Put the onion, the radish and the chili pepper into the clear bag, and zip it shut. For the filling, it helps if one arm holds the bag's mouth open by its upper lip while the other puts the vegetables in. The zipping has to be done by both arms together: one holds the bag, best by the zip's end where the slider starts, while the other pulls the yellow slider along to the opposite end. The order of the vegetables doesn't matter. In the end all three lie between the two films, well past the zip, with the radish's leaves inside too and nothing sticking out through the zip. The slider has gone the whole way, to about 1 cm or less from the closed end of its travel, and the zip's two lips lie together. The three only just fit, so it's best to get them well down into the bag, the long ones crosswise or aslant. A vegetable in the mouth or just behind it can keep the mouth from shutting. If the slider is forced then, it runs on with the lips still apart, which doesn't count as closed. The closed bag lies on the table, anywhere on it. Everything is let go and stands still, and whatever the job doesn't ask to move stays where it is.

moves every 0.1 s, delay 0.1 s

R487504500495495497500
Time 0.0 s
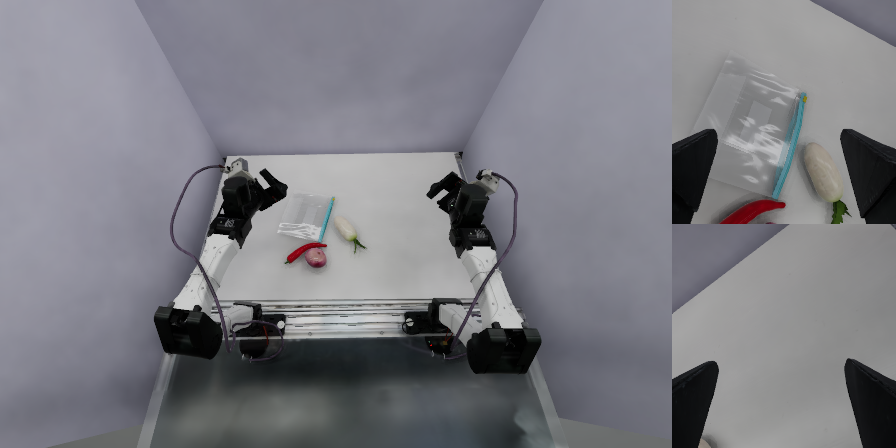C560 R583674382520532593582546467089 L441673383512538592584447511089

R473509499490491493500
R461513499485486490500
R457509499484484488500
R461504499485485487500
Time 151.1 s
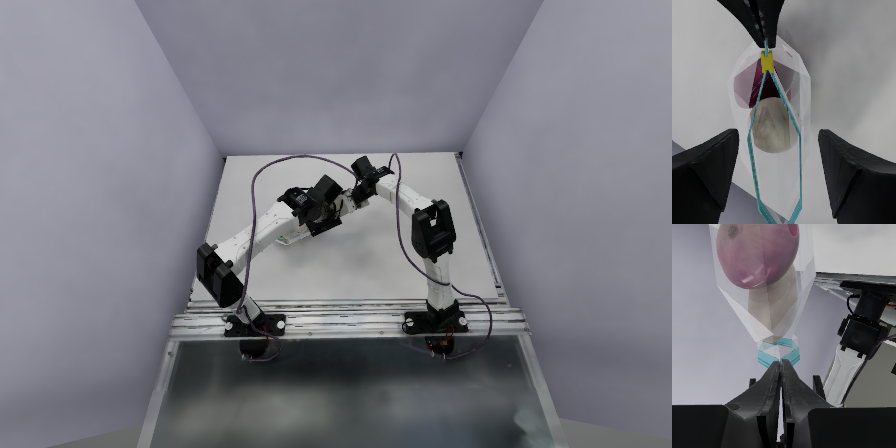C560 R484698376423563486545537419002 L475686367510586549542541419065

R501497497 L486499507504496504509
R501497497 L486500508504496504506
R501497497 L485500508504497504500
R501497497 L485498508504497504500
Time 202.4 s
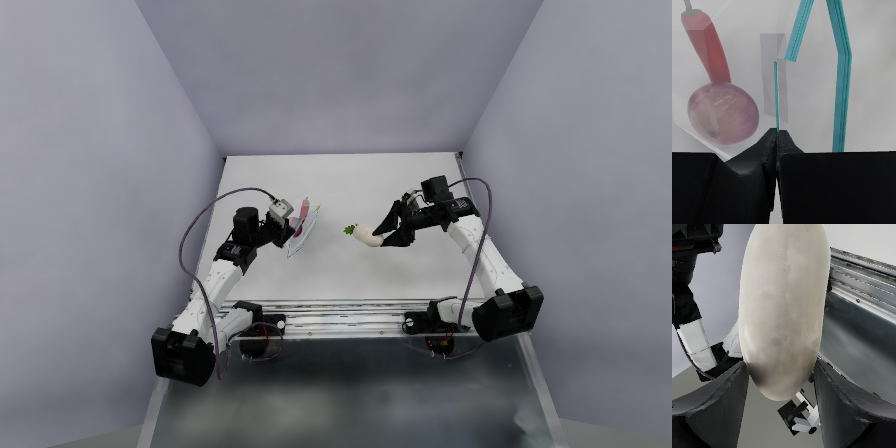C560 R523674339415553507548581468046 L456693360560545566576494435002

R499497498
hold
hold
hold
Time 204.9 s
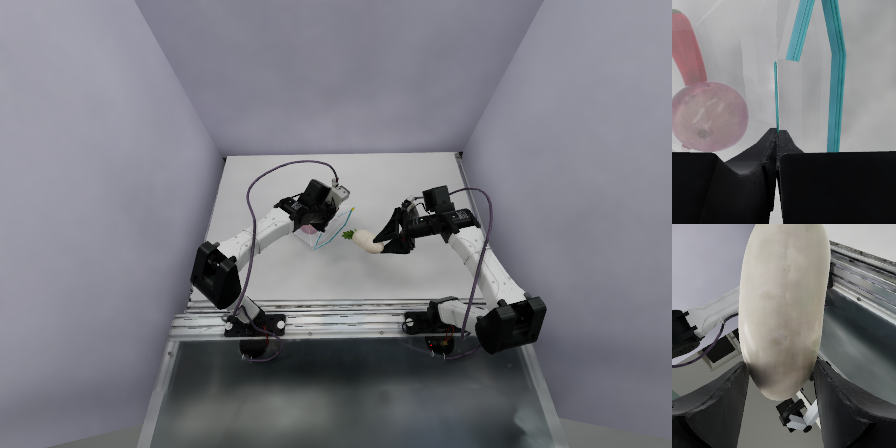C560 R523677335413549507545584470046 L484699370536580548576505435002

R494501497 L504506499495497508499
R494500498 L500505497496497506499
R494502498 L497502496497497505499
R494504496501500503490 L497500496498497504499
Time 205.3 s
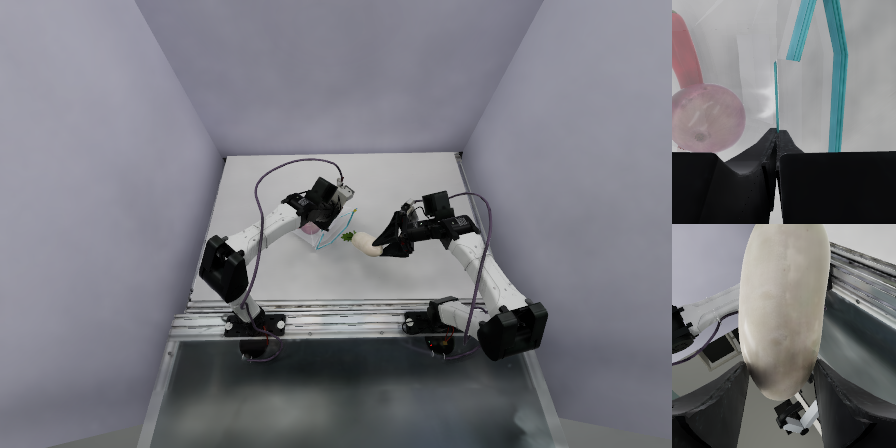C560 R523679333412547508544585472046 L486701371533583545576506435002

R495503496 L498499497499497504499
R496500498 L498499497499497504499
R496496501 L499500497499498503499
R495496502 L499502498499498502499
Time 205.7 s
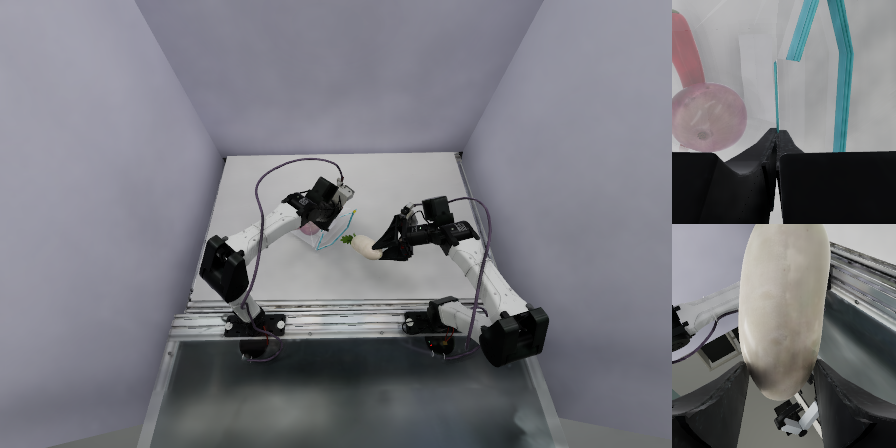C560 R523680332412546509542586472046 L486700371531584546577507436002

R496497502 L499502498
R496497501 L499501500
R497498501
R497499501
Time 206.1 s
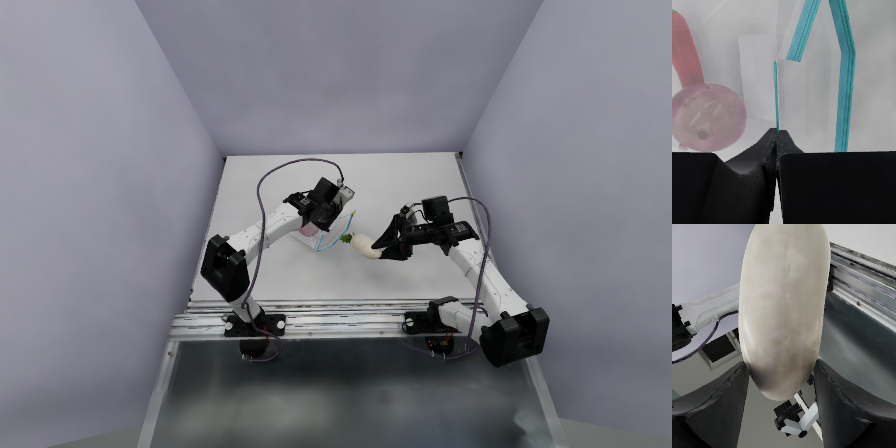C560 R522680332411546509542587473046 L485701370528585545578508437002

R498499501
hold
hold
hold
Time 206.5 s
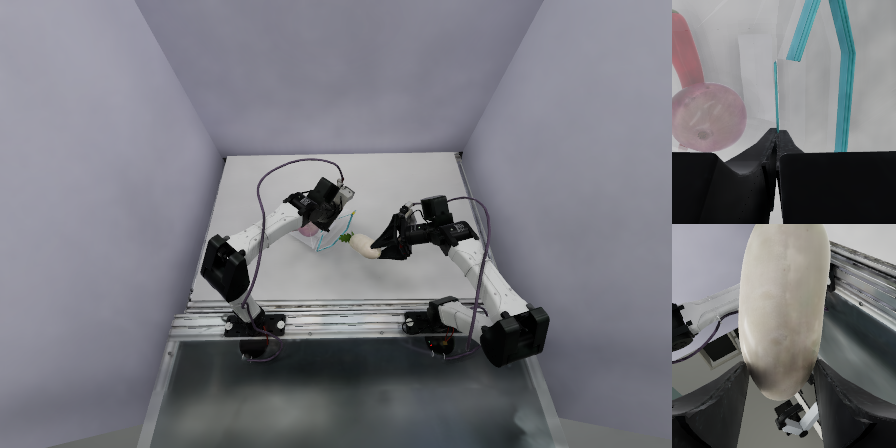C560 R521680332411545509541587473046 L485701370528585545578508437002

hold
hold
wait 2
R495499504501496495490
R490500509502492491490
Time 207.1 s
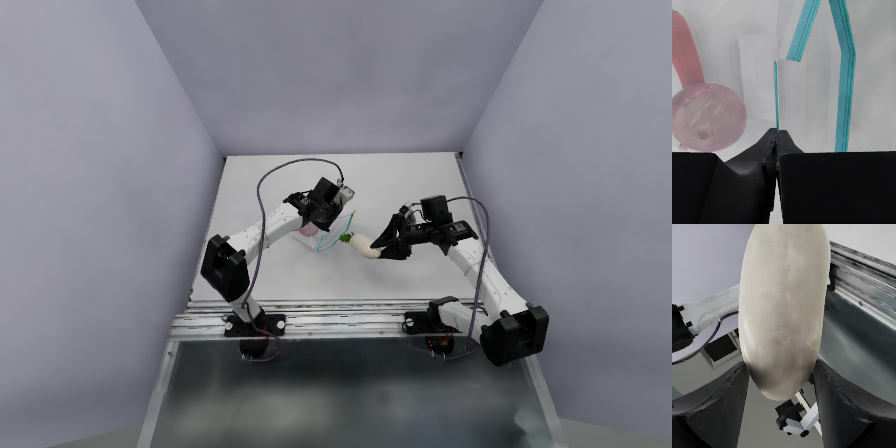C560 R521680332411545509542587472046 L485701370528585545578508437002

R486499514503489486490
R487500516505489484490
R491502514506490483490
R495504511505491484490
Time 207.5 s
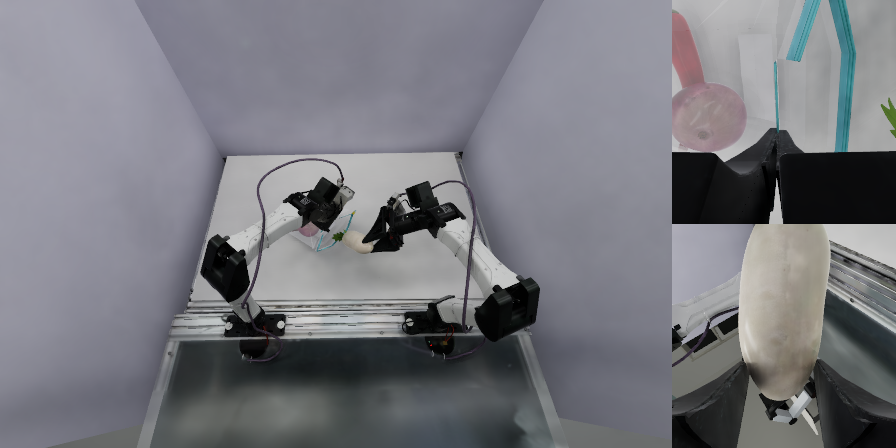C560 R516679337415553499552582478046 L485701370528585545578508437002

R498505508505493485490
R502505504504495488490
R502504502503496489490
R502502502503496490490
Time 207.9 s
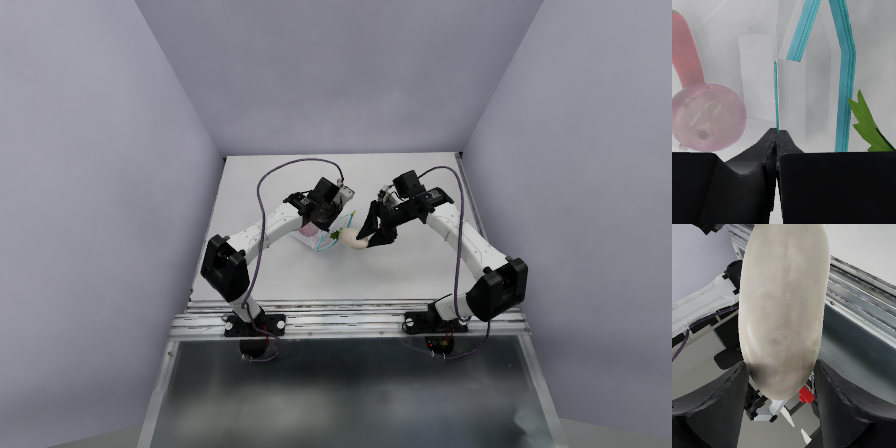C560 R513680340421562495562577484046 L485701370528585545578508437002

R500501505503496490490
R500502505503495490490
R500502505503495490490
R502502503503496492490
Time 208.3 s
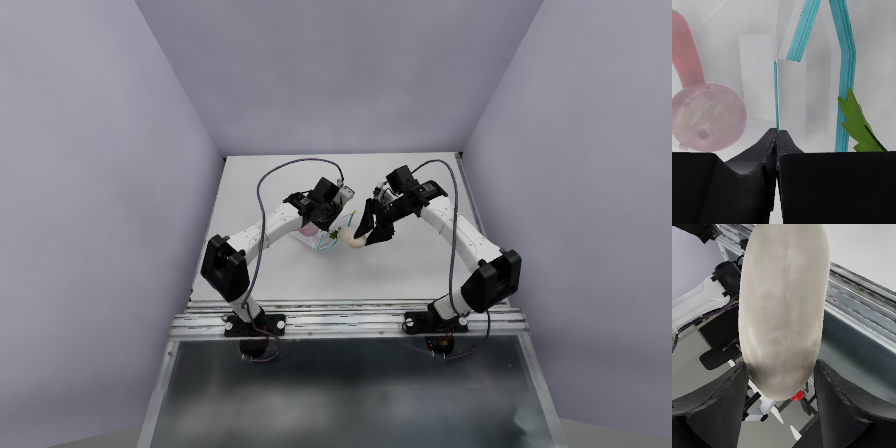C560 R511680341426567492567573488046 L485701370528584546578508437002

R504502500503498494490
R506501499502499495490
R506500499502499496490
R506500499502499496490
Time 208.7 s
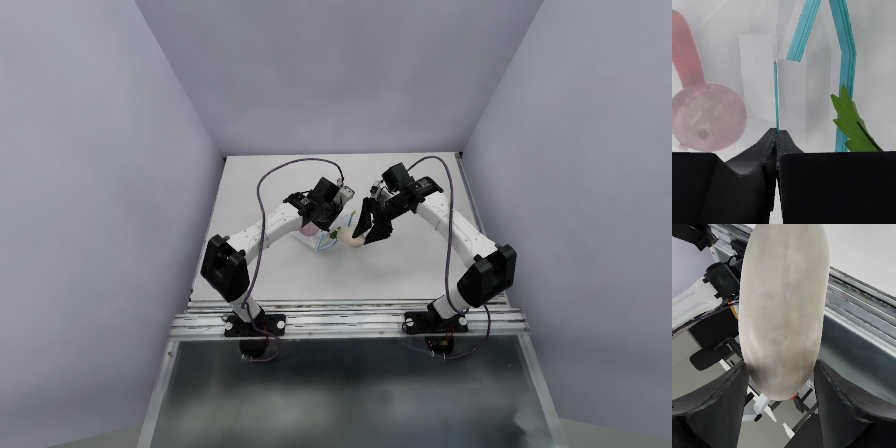C560 R511680342428569491570571490046 L485701370528584546578508437002

R505499499502499497490
R504499500502500498490
R503500500
hold
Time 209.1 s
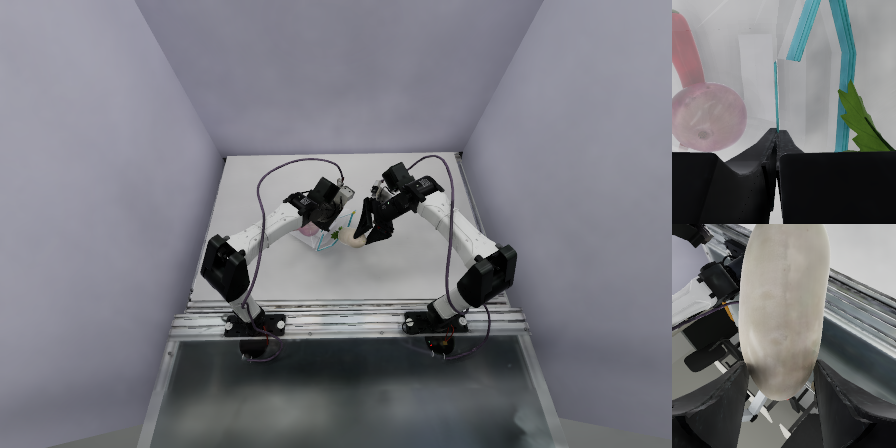C560 R512680342430571491571570491046 L485701370528584546578508437002

hold
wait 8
R497503502501500501490
R493509505502500501490
R490514508503501502490
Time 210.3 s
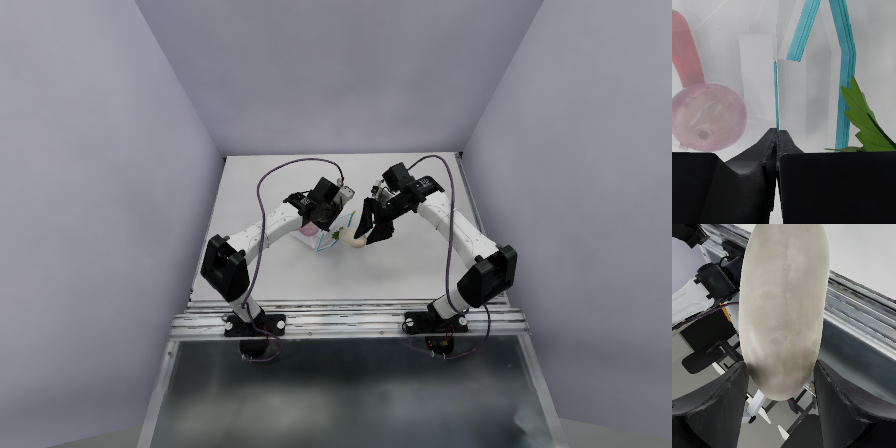C560 R512681342430571492572569492046 L485701370528584546578508437002

R488519509503501502490
R487523509502501502490
R487522511503502502490
R487523512503502503490
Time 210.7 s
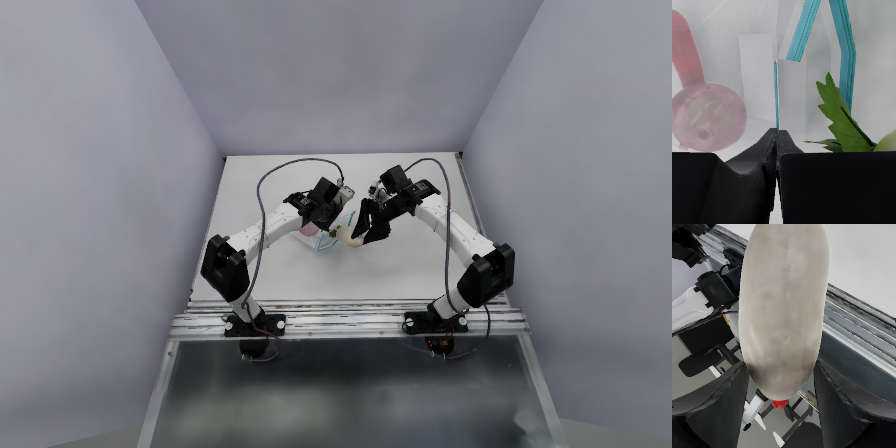C560 R510684344429570494570571494046 L485701370528584546578508437002

R488524513503503504490
R489524513502503504490
R489524513503504505490
R489522514503504505490
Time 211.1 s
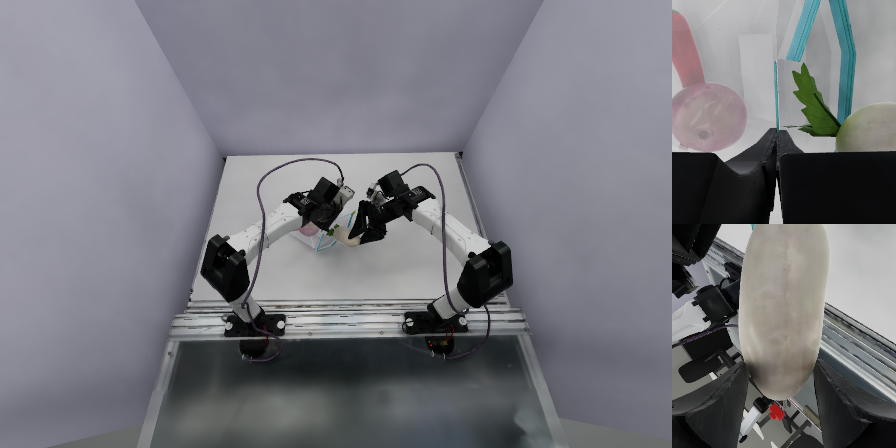C560 R508690347426568498568573495046 L485701370528584546578508437002

R489523514503503506490
R490520515503503506490
R490520516503504506490
R491520516502504506490
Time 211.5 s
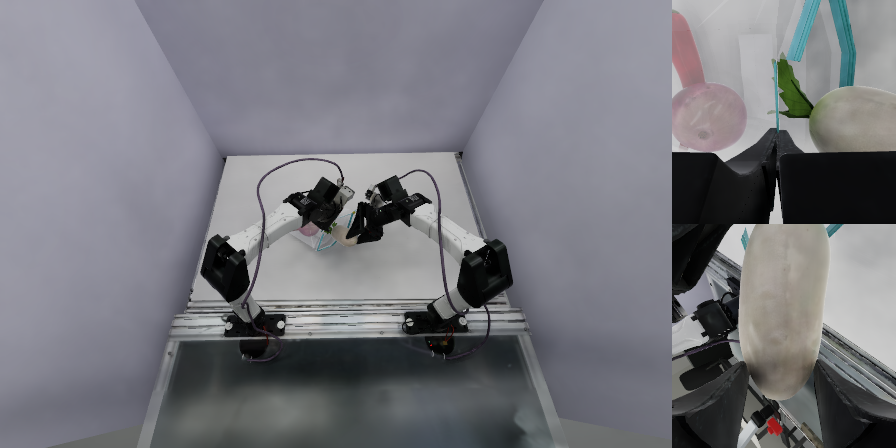C560 R506695350424565503565576497046 L485701370528584546578508437002

R492521516501505506490
R493520516500505506490
R493520515500504506490
R494518514499504505490
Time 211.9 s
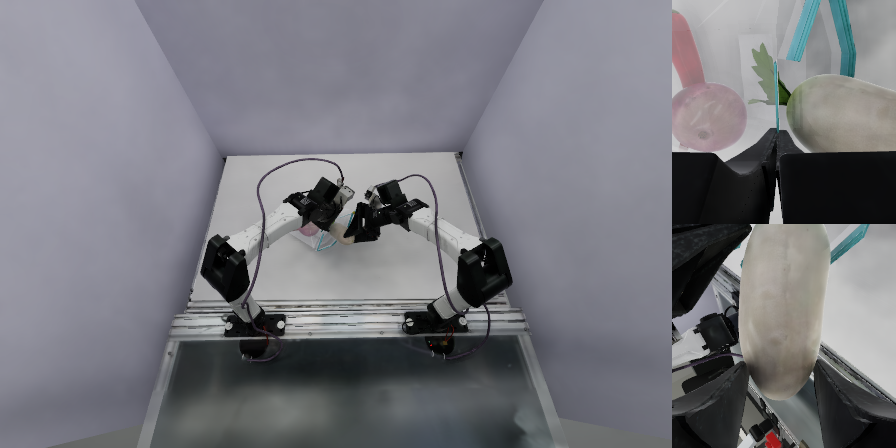C560 R504699353421561508561579498046 L485701370528584546578508437002

R495514510499503504490
R496513509498502504490
R496513509499502504490
R496514511499502505490
